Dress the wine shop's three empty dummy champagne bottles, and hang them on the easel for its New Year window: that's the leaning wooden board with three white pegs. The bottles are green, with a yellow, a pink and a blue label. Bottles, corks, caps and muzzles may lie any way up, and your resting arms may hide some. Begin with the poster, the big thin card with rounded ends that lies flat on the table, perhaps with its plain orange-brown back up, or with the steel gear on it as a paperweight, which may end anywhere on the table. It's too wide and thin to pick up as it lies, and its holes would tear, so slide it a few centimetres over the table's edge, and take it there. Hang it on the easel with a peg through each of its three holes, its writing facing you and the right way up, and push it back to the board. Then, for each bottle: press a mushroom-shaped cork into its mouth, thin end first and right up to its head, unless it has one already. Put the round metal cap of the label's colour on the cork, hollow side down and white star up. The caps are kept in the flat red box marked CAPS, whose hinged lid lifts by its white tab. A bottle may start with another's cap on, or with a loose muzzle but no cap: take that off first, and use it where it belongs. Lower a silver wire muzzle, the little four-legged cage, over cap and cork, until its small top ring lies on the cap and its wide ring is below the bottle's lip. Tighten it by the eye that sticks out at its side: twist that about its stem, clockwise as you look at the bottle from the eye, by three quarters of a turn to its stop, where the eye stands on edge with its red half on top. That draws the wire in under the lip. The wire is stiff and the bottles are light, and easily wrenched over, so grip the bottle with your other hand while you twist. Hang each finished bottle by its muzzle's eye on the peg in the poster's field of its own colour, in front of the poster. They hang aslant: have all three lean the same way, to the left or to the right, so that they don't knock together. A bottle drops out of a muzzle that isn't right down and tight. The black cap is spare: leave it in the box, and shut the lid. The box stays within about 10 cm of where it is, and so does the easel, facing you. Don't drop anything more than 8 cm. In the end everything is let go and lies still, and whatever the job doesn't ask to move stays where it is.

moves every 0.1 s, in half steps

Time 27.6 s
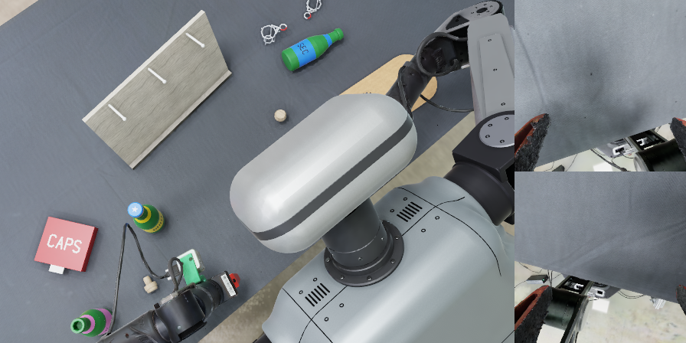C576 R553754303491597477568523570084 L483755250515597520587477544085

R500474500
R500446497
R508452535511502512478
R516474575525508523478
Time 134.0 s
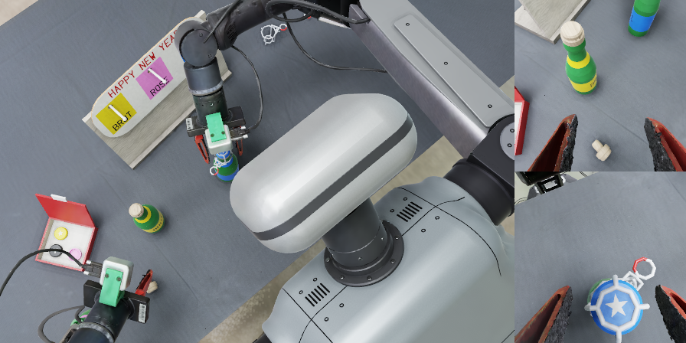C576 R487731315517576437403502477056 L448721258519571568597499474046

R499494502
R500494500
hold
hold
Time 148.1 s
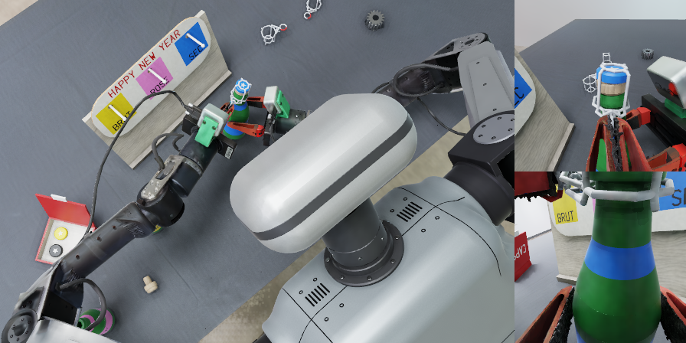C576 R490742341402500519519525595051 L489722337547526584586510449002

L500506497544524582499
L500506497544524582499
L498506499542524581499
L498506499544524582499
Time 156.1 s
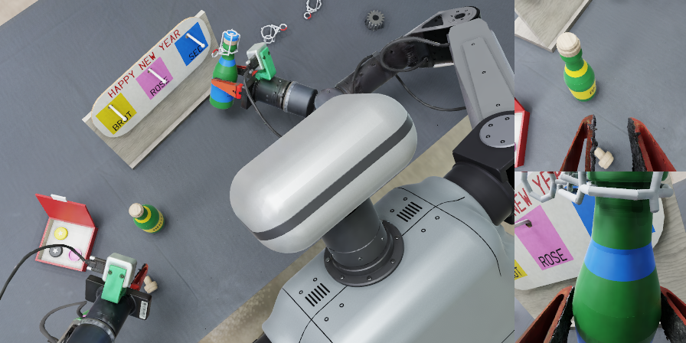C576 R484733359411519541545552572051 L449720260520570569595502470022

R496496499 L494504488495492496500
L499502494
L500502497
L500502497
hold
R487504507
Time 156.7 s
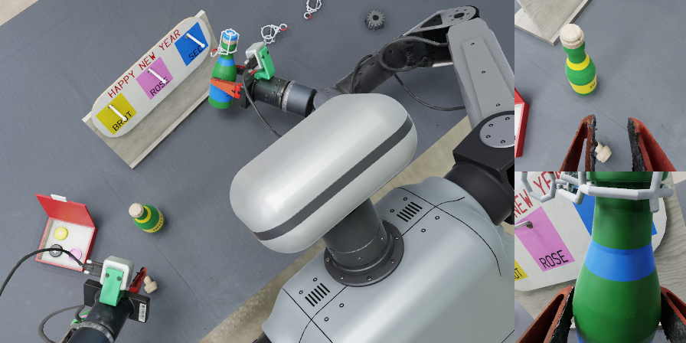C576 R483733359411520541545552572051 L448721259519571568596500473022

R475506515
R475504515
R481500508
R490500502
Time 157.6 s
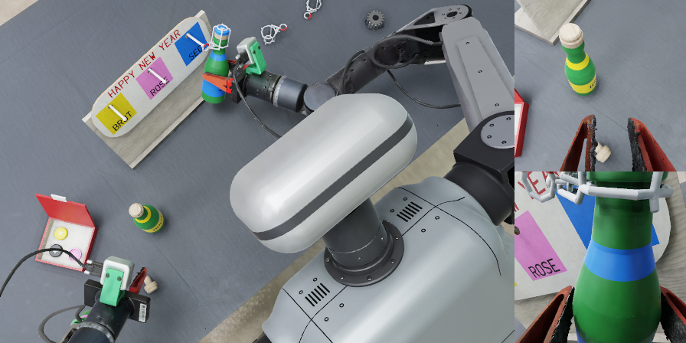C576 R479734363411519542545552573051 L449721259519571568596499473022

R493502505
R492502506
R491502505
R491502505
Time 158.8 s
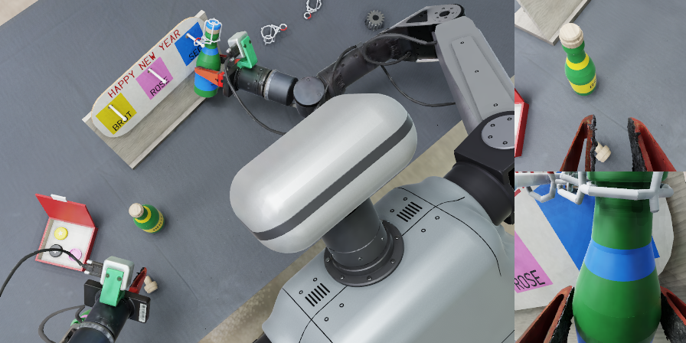C576 R475736367411519542545552573051 L449721259519571568596499473022

R503506497
R503506497
R503504497
R503504497
R503504497
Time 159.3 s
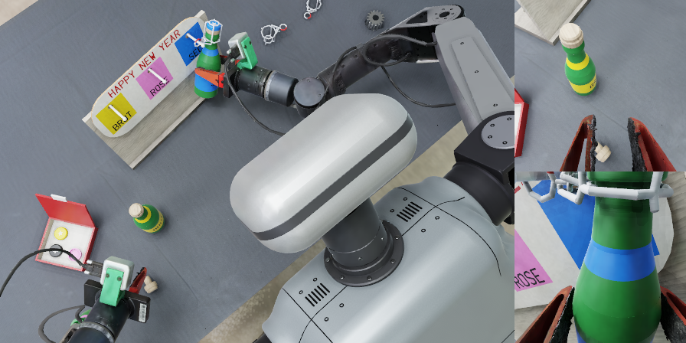C576 R475737367411519542545552573051 L449721259519571568596499473022

R501504498
hold
hold
hold
R500500500500500500518
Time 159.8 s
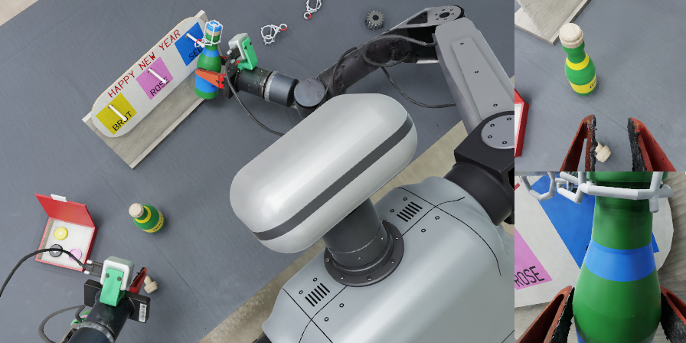C576 R475737366411519541545552573052 L449721259519571568596499473022

R500500500500500500518
R500500500500500500514
hold
hold
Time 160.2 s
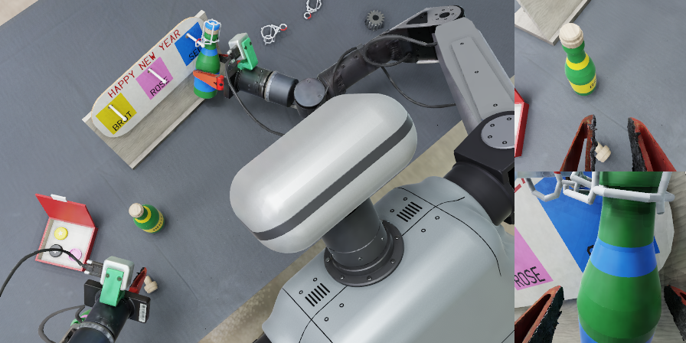C576 R475737366411519541545552573068 L449721259519571568596499473022

hold
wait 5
R504500498 L479512506496494499513
R507498498 L457524514491486498513
R510500498 L431538524486478499506
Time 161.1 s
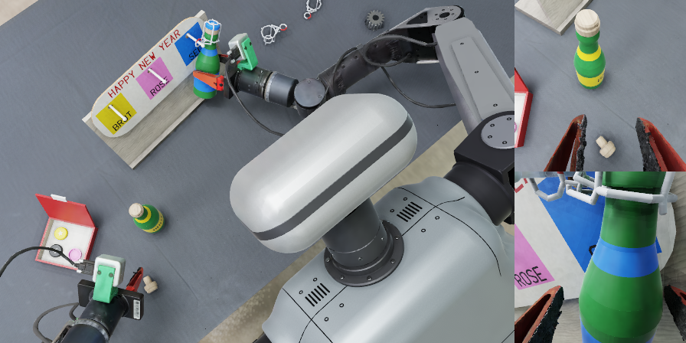C576 R475736366411519541544552573068 L443724259515574565598496482034

R513498497 L419544530483476499500
R513498497 L414548536481474498500
R516498500 L416548537481470498500
R523498498 L417548538483470499500
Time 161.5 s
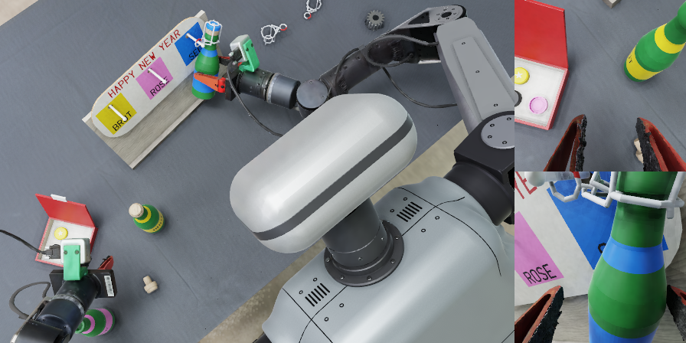C576 R476735364410518540543553573068 L428733263505582557600492502034

R528498497 L417548538483470499500
R531500497 L416550537482466500500
R531500497 L417552538482464500500
R531500497 L423556541479464501500
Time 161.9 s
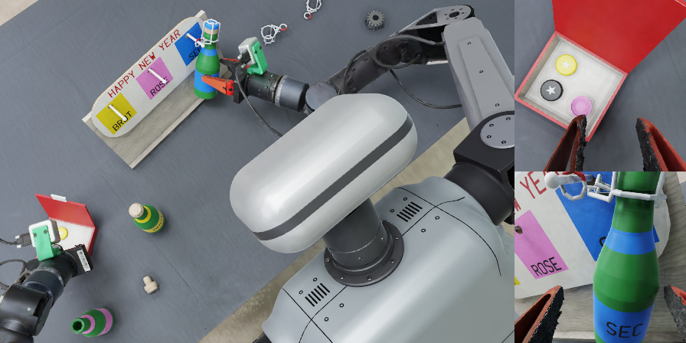C576 R480734362410518540543553573068 L409745269491590543594494532034

R529500496 L425558542479462501500
R528500497 L444550540483468502500
R528500497 L459542534486474501500
R520502501 L480524522492488501500
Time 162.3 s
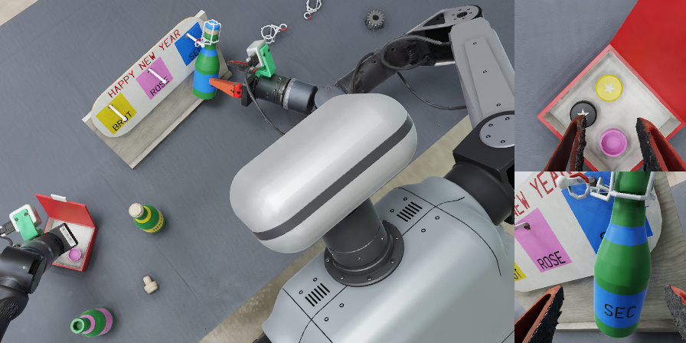C576 R484733360410518540543553573068 L398753275483594530585499553034

R513504506 L494508513
R508502506 L499502504
R506502505
R505502504
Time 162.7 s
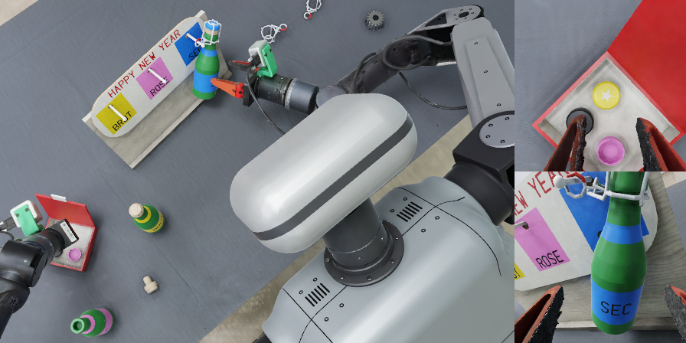C576 R485734361410519540544553573068 L398754276483594529585499553034

R505502504
R505502504
R504500501
hold
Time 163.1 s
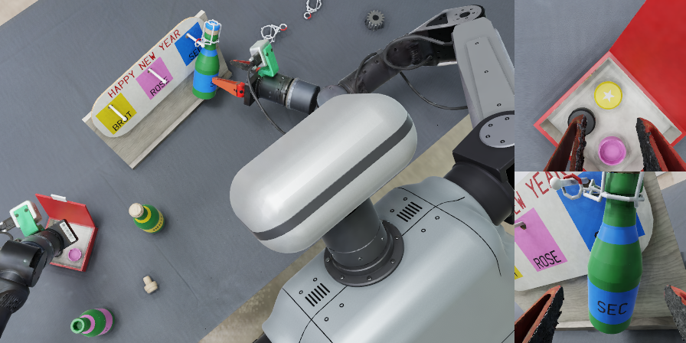C576 R485734361411519541544552573068 L398754276483594529585499553034

hold
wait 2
L499512504
L497526507
L498530512
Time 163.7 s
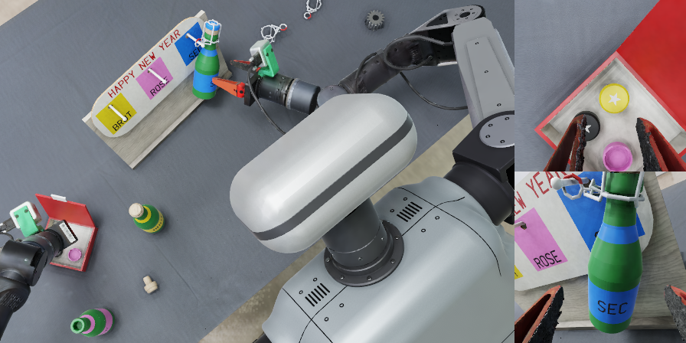C576 R485734361411519541544552573068 L397757276482594528584500554034

L500526513
L500522513
L498524512
L500522513
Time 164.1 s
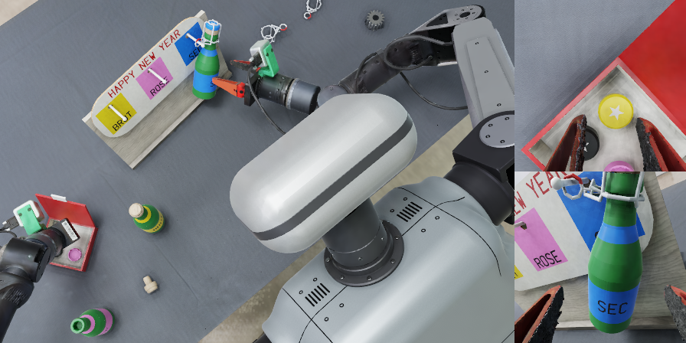C576 R485734361411519541544552573068 L396762277482594528584500554034

L501520511
L501516511
L501514508
L502508507
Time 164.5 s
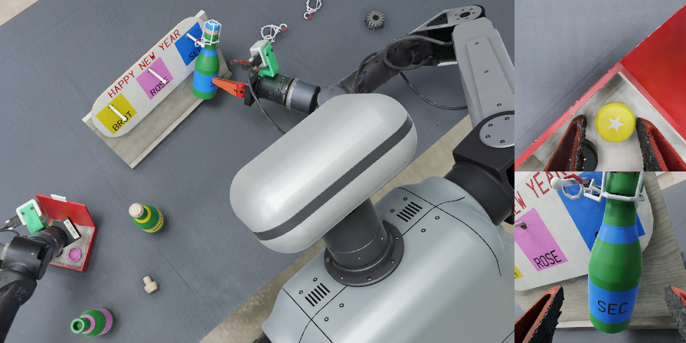C576 R485734361411519541544552573068 L395765278482594528584500554034

L503502505
L502502504
L503502505
L505502504
L505502504
L503502503
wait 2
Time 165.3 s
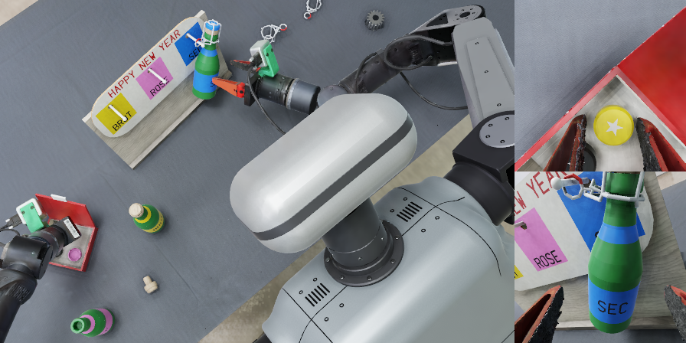C576 R485734361411519541544552573068 L395765279482594528584500554034

hold
L503502500500500500466
L503500500500500500466
L500500497500500500474
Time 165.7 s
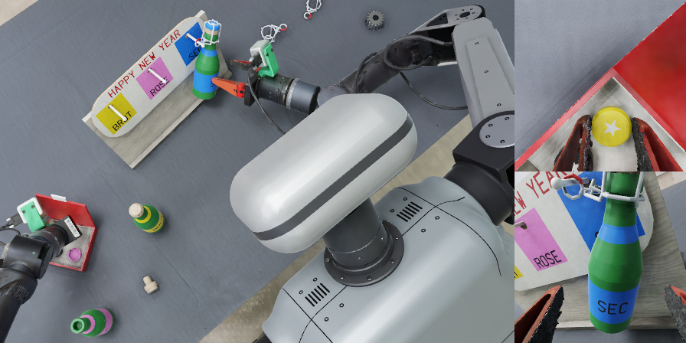C576 R485734361411519541544552573068 L396765279482594529585499553027

L498500499500500500474
L500500497500500500474
L500494497
L500488497
L500478500
L496466502
L492454504
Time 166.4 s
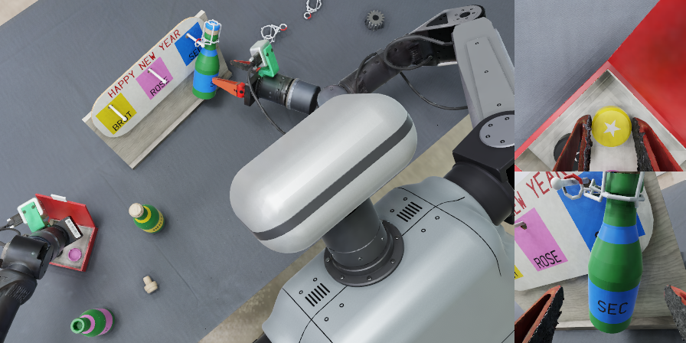C576 R485734361411519541544552573068 L397763279483594528585499553027

L492448504
L492464504
L495480503
L496490502
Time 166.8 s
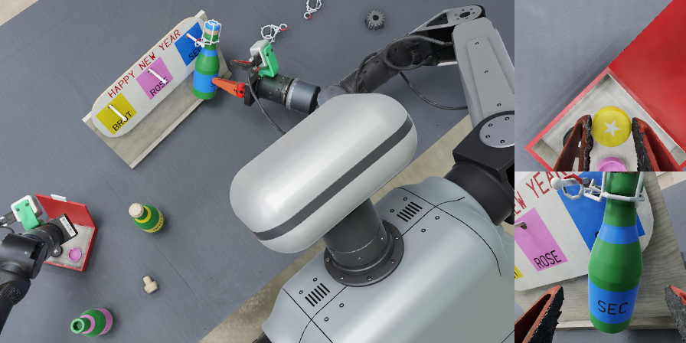C576 R485734361411519541544552573068 L396758279483594529585499553027

L496492502
L496492502
L496492502
L496492502
L499496502
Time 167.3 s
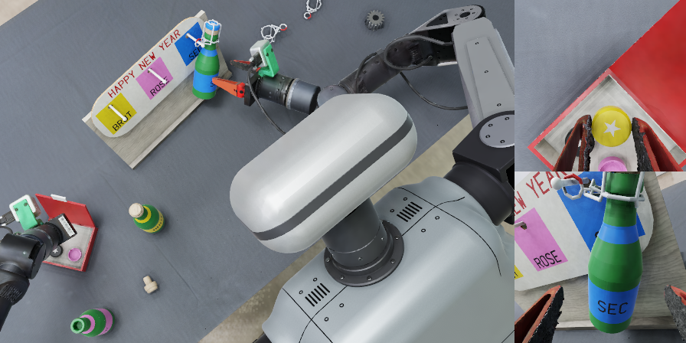C576 R485734361411519541544552573068 L396757279482594529585499553027

hold
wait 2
L512474492492500501490
L525448485483502505490
L540418492481506508490
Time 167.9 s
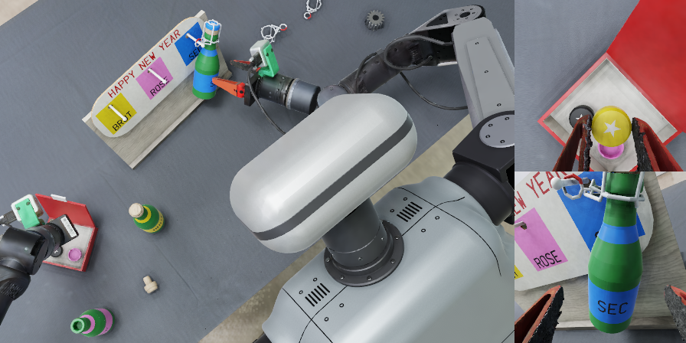C576 R485734361411519541544552573068 L399750276481596520585506552027

L550404492477510509490
L560400502481514510490
L567402513487516510490
L573410521496518505490
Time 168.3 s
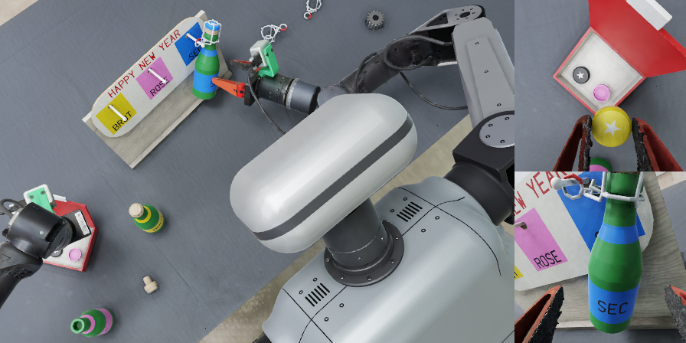C576 R485734361411519541544552573068 L409734274476597508587517546027

L577414526506522499490
L584424530512524494490
L590434532515524494490
L601462538520526491490
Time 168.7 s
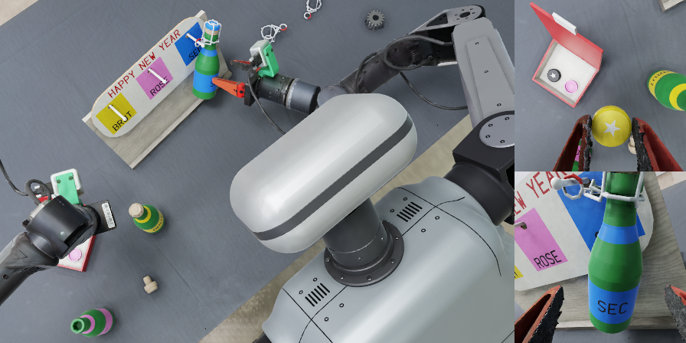C576 R485734361411519541544552573068 L428718279482596520594511531027

L608486541524530486490
L590516532520524485490
L571534524514518489490
L540528512506510492490
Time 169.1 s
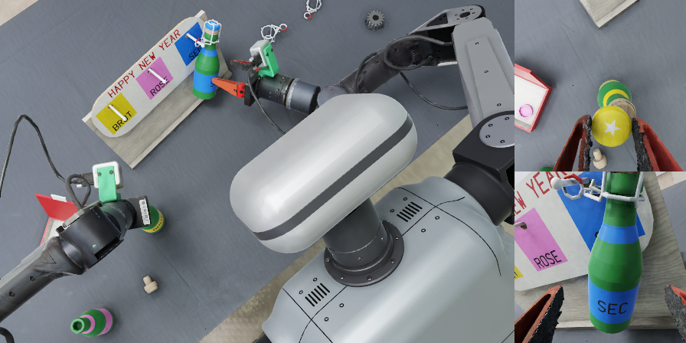C576 R485734361411519541544552573068 L444720285493594533598501518027

L520512504
L505502504
L502500504
hold
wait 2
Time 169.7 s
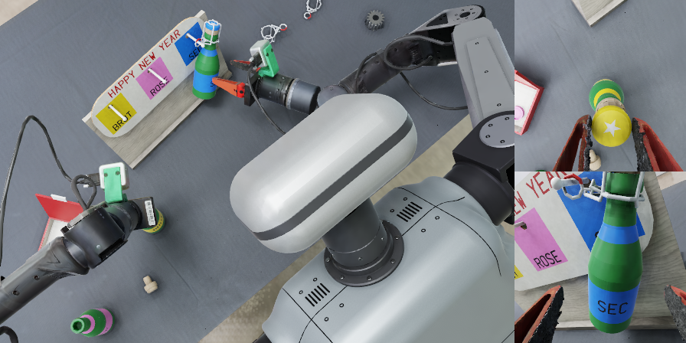C576 R485734361411519541544552573068 L445721285495594533599499517027

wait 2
L502508501
L500514500502500501490
L500516500
L498514499
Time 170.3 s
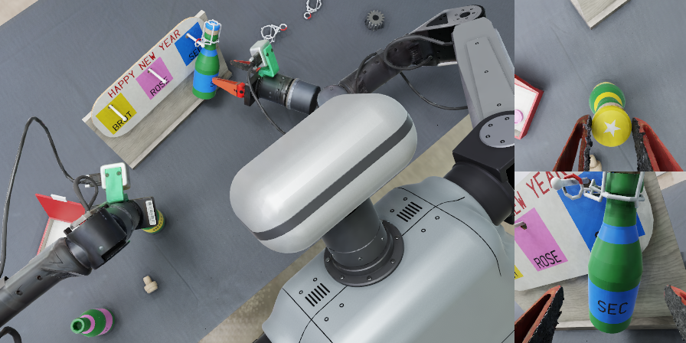C576 R485734361411519541544552573068 L445723286494594535599500517027

L498508499
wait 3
L500502500
L500500503
L500502503
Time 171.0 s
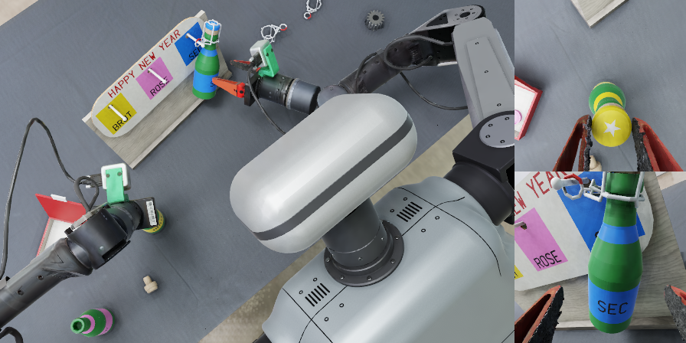C576 R485734361411519541544552573068 L445724286494594534599500517027

hold
L502504501
L500506500
L500506500
